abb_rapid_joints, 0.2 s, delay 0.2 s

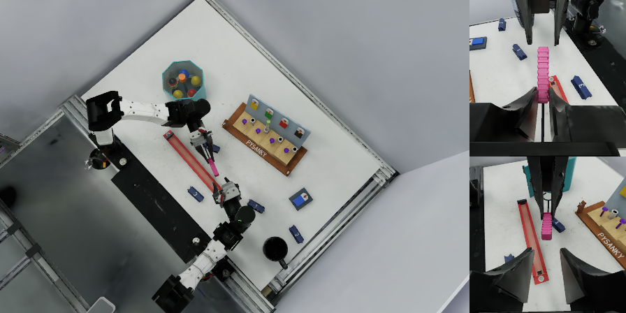R joints 3 50 21 7 -65 -18, 216 -141 175, 33 93 -16, 94 -34 -2, 38. L joints -33 104 61 10 74 32, 249 -48 155, -35 -92 -17, -94 35 -1, 17. Camera 116 -321 1487, 15 16 -98, 72 -70 0
T_ROB_R: MoveAbsJ [3.2,50.3,21.2,6.8,-65.3,-18.2], vmax, fine, tool0;
T_ROB_R: g_MoveTo 37.7;
T_ROB_L: MoveAbsJ [-33.5,104.4,60.8,9.8,74.0,32.5], vmax, fine, tool0;
T_ROB_L: g_MoveTo 16.8;

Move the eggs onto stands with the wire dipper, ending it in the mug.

T_ROB_R: MoveAbsJ [6.8,52.7,20.6,12.5,-60.8,-15.5], vmax, fine, tool0;
T_ROB_R: g_MoveTo 38.1;
T_ROB_L: MoveAbsJ [-33.3,104.5,61.1,10.4,73.7,31.5], vmax, fine, tool0;
T_ROB_L: g_MoveTo 0.0;
